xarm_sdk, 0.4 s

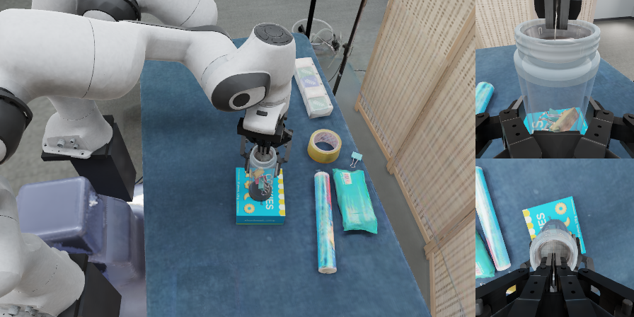R 543 -15 269, 1 0 -100, -95 31 -1, 2. L 544 -12 163, -20 -89 -41, -98 21 0, 65. Camera 454 -563 999, 3 58 -82, 100 -4 0
right.set_servo_cartesian([542.9, -15.4, 268.5, -179.6, 0.2, -108.3])
right.set_gripper_position(19)
left.set_servo_cartesian([543.7, -12.4, 163.4, 179.6, -65.8, -102.0])
left.set_gripper_position(648)

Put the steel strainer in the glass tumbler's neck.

right.set_servo_cartesian([544.1, -13.4, 262.7, -179.8, 0.1, -108.4])
right.set_gripper_position(0)
left.set_servo_cartesian([543.8, -12.4, 163.5, 179.6, -65.8, -102.0])
left.set_gripper_position(248)
